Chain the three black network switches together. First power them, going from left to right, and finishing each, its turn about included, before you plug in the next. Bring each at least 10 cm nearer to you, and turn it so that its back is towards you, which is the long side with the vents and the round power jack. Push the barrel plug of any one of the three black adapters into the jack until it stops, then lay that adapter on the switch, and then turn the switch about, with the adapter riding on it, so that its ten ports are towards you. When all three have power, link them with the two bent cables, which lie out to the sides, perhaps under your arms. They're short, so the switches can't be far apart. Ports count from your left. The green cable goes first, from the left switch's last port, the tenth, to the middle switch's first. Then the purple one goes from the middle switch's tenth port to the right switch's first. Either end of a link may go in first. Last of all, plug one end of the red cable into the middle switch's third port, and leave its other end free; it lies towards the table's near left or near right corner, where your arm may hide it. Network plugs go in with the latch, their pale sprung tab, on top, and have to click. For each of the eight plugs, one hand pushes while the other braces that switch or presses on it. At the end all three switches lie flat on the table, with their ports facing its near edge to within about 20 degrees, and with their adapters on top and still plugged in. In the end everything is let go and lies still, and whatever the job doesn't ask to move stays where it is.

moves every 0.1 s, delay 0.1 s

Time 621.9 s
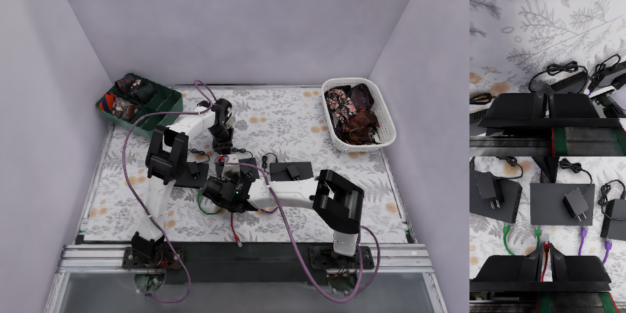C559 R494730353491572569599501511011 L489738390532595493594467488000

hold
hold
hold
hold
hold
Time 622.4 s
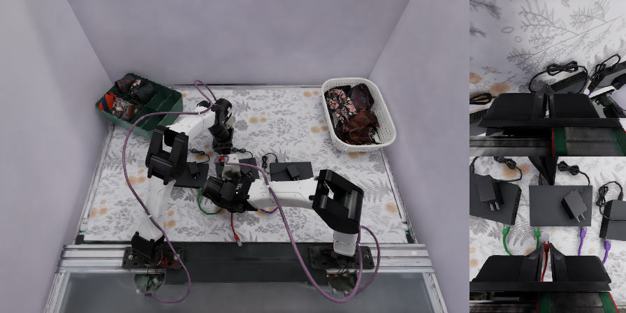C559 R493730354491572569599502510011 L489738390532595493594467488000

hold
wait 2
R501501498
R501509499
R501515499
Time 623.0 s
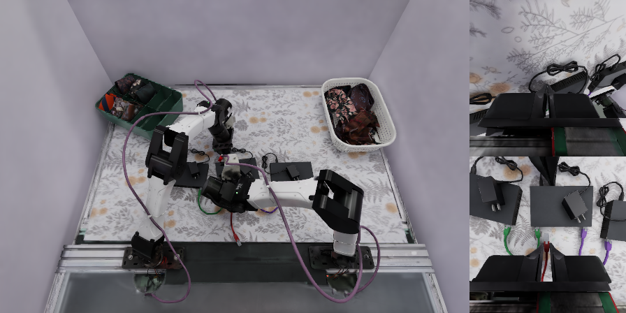C559 R493730354491571569599502510011 L489738390532595493594467488000

R501517499
R502519500
R502516502
R502514503
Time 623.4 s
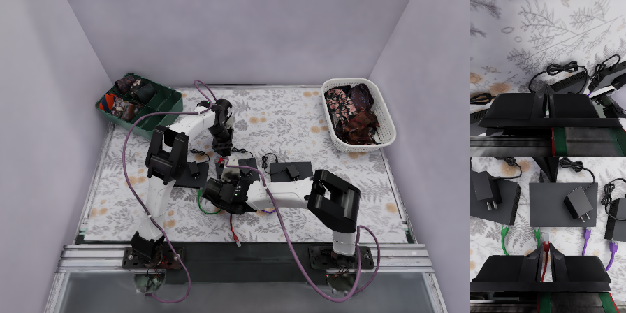C559 R492734354491571570599503510011 L489738390532595493594467488000

R503512503
R503511504
R503510505
R503510506
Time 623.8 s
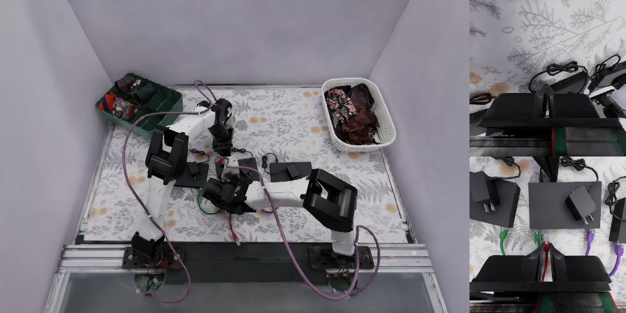C559 R492736356491571570599504509011 L489738390532595493594467488000

R503509504498499498490
R503507502498498498490
R503506499498498498490
R502504498498497498490
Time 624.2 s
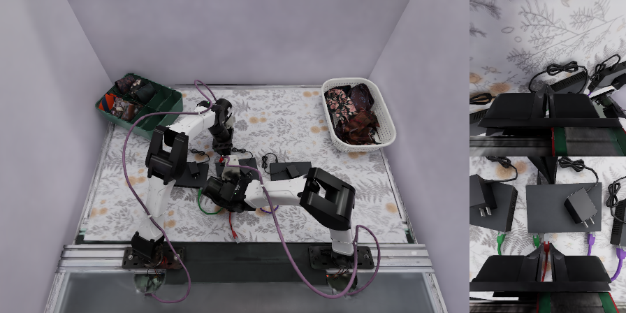C559 R492737357492571570600504508011 L489738390532595493594467488000

R502504497498497498490
R502504498498497498490
R502504498498498498490
R502504498
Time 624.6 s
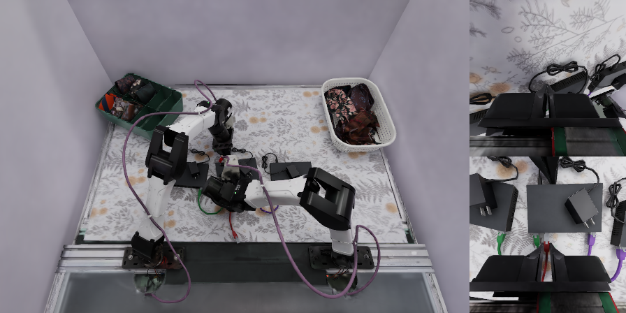C559 R492737357491571570599503510011 L489738390532595493594467488000

R502503498
R502503498
R502503498
R502502499
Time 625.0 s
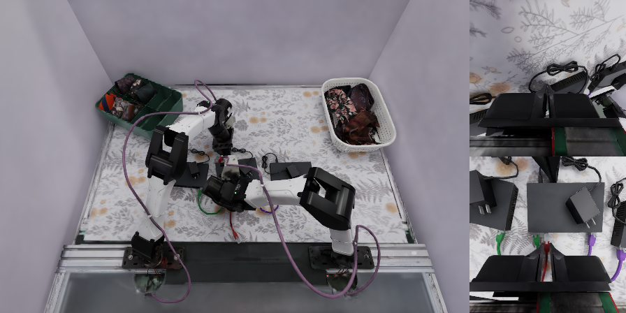C559 R492738357491572569599503510011 L489738390532595493594467488000

R502501499
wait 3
R501500501 L501500498
R501500503 L501501497
R501500505 L501501497
R501500507 L500501497
R500500506 L500501497
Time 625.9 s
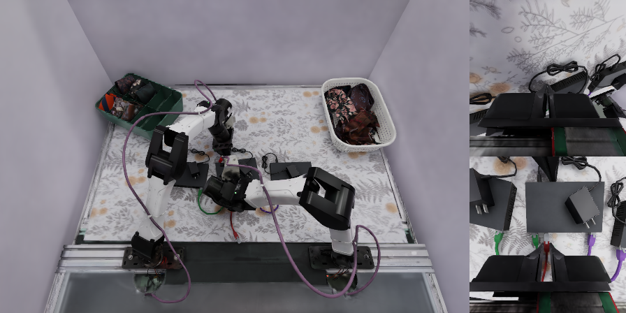C559 R493738358492572569599502510011 L489738390532595493594467488000

R499499504 L500501497
R496495510503501502490 L500501497
R494492517505502504490 L500500497
R492489523507504505490 L501499494499500500500
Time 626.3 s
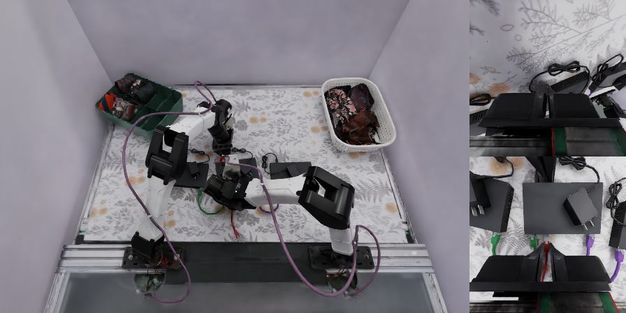C559 R494739358492572569600501510011 L489739389531595492594468488000

R490486528509505507490 L502498490497500500500
R489483532511506508490 L502498484494501500500
R488478535513507509490 L502498477490501501500
R488476536513507510490 L501499473489501501500
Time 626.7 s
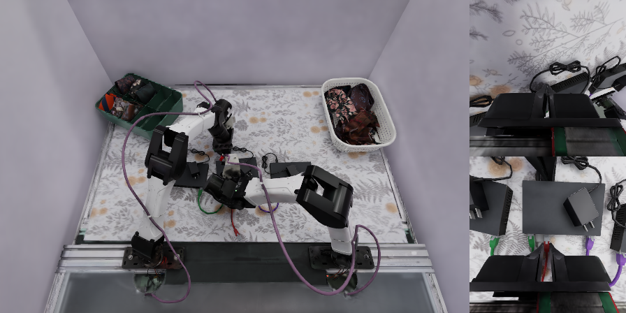C559 R494740360492572569600501509011 L489739391532594495594467488000

R488475536514507510490 L501499470487502501500
R488474536513508510490 L500499470487502501500
R489474535513508510490 L500499468487502501500
R489474534513508510490 L500499468486502501500
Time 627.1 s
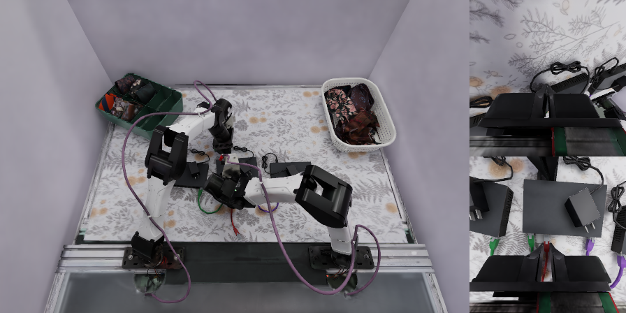C559 R493740360492572569599501510011 L489739391533594496594467488000

R489474534513508510490 L500499468486502501500
R489474534513508510490 L500499468486502502500
R489474534513508510490 L500499468486502502500
R491478526510506508490 L499498478491501501500
R492482520507504506490 L499498486494501501500
R493485516505503505490 L499498492497500501500
R493485516505503504490 L499498492497501501500
R494487511504502503490 L499498492497501501500
R495489508502501502490 L499498492497501501500
R496490506501500502490 L499498492497501501500
R496492503500500501490 L499498492497501501500
R497492501500499501490 L499498492497501501500
R497492501 L499498495497501501500
R496492501 L498498498497501501500
R496492501 L498498500497500501500
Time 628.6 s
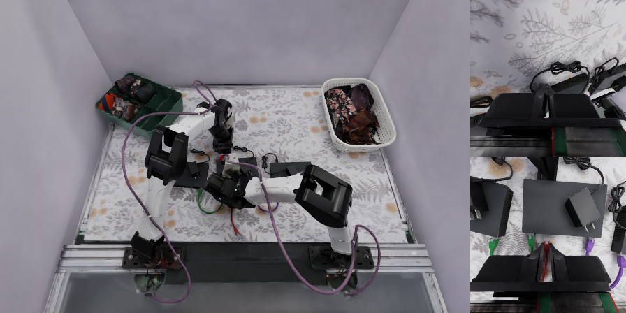C559 R493740360492572569599501510011 L489739391532595496594467488000

R497492502 L499499500497500500500
R497492502 L499502500
R497492501 L499504500
R497492501 L500505500
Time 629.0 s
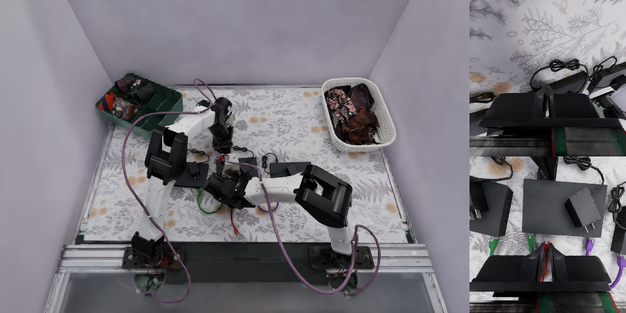C559 R493740360492572569599501510011 L489738391532595496594468488000

R497492502 L500505500
R496492502 L500505500
R496493502 L500505501
R496493503 L500505501
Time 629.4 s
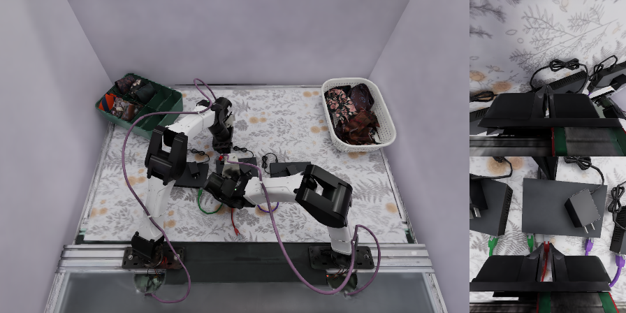C559 R494740360492573568599500511011 L489737391531595495594468488000

R496493503 L500506501
R496493503 L501507501
R496494503 L501506501
R496494503 L501504500
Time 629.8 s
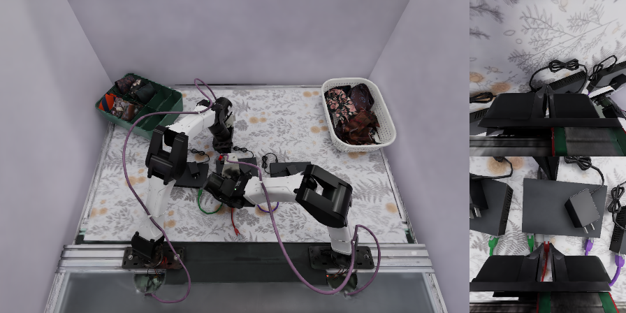C559 R493740360492573568599500511011 L489738391532595494594467488000

R497494503 L500502500
R497494503
R497495503
R497496503
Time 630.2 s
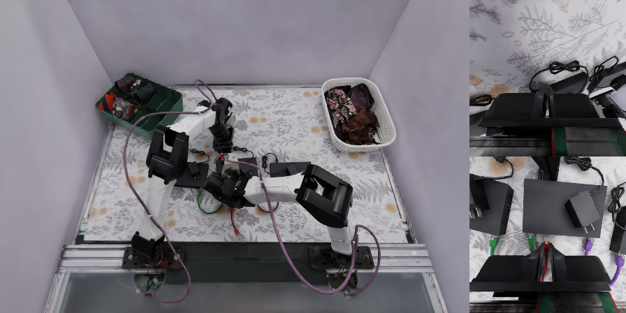C559 R493739360492573568599501511011 L489739391532594493594467488000

R498497503
R498498503
R498498503
R498498502
R498498502
R498498502
R499499502
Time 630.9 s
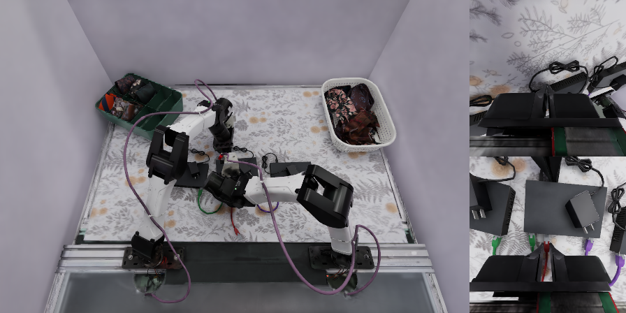C559 R493739360491573568599502511011 L490739391532594494594467488000

hold
hold
hold
hold
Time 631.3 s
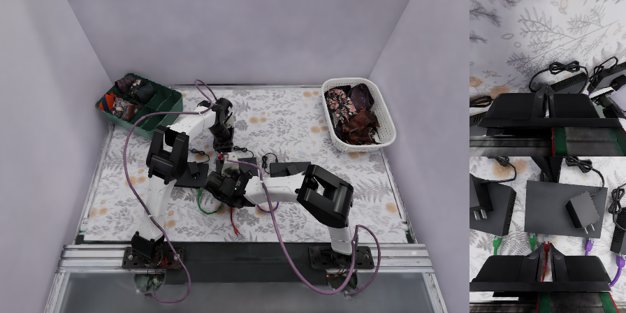C559 R492739360491573568599502511011 L490739391533594494594467488000

R499499501500503500490
R498498502500505500490
R497498502500507500490
R499503500500509498490 L499499497
R503509499499508496490 L499499496
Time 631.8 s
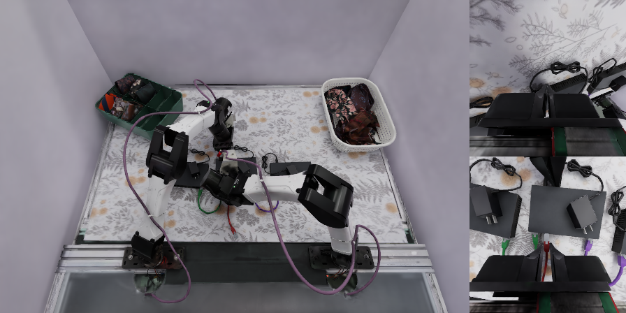C559 R489734362490571570599507508011 L489739392533594495593466488000

R508516496498505494490 L498499496
R515529488494502490490
R519536484492500488490 L501498502
R519536484492499487490 L501498503
